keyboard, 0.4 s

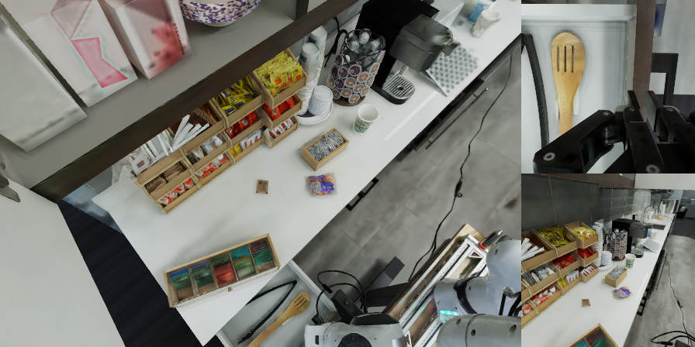R 209 1037 -54, 3 100 7, 67 3 -74, 14. Camera 1037, 0 90 44, 100 0 0

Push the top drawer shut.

> d36 f59 s53 i2 l1 x14
